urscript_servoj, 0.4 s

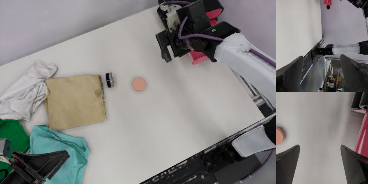R joints 4 98 81 -36 0 0, 422 -271 147, 59 6 -81, 9 -100 0, 75. L joints 14 61 40 -25 70 -35, 236 193 213, 46 -85 -25, -2 -29 96, 63. Camera 145 7 751, 29 -14 -95, -44 -90 0
servoj([0.0652, 1.7098, 1.4068, -0.6310, -0.0020, -0.0070]) # right
rq_move(28) # right
servoj([0.2526, 1.0663, 0.6911, -0.4398, 1.2139, -0.6189]) # left
rq_move(64) # left

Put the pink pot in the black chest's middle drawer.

servoj([0.3418, 1.8388, 1.3966, -0.5903, 0.1141, 0.1715]) # right
rq_move(63) # left
